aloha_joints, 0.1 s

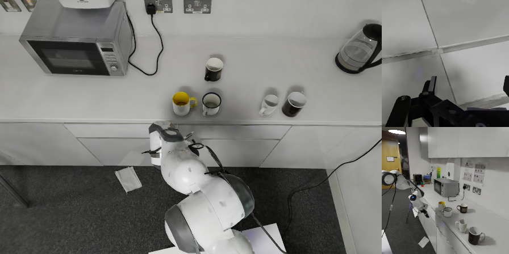R joints 11 25 6 -120 111 185 -79, 606 87 -41, 52 11 -85, 21 94 26, 87. Camera 134 113 1073, 44 -10 -89, -21 -98 0
[0.196, 0.445, 0.111, -2.102, 1.931, 3.230, -1.374, 1.00]

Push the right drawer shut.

done
